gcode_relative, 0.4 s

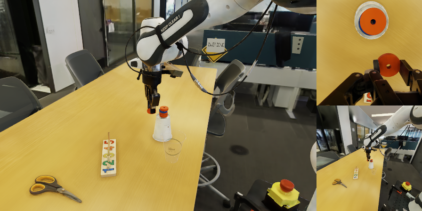R 628 -109 164, 1 -3 -100, -86 51 -3, 36. Camera 90 485 555, 58 -69 -43, -75 -66 3

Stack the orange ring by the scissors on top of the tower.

G91 G1 X-2.2 Y-30.1 Z6.9 A0.1 B-0.2 C0.2 S0.0
